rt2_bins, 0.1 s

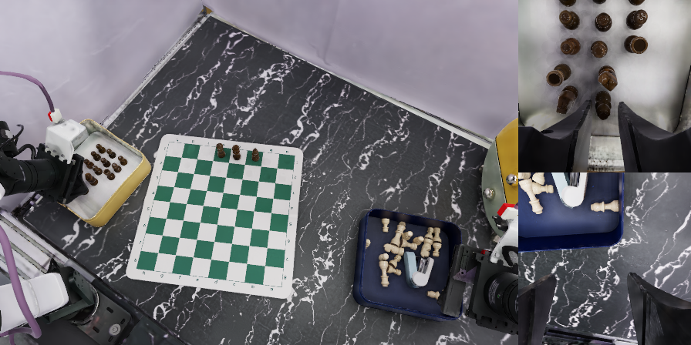R 355 -253 157, 31 10 -95, 31 -95 0, 69. L 178 477 44, 56 1 -83, 6 -100 2, 25. Camera 143 -8 768, 33 22 -92, 54 -84 -1

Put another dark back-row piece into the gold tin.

0 128 128 128 128 128 128 63 125 124 136 124 131 129 187
